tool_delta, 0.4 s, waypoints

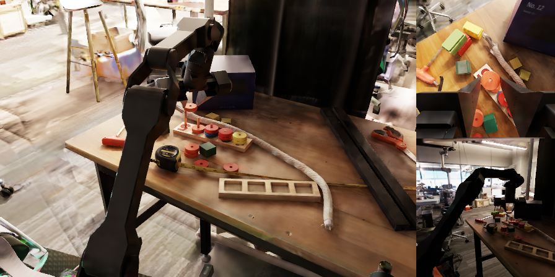R -47 428 936, -18 88 44, 93 1 37, 33. Camera 519, 0 50 87, 100 0 0

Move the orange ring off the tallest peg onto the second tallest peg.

R492508500500500499493
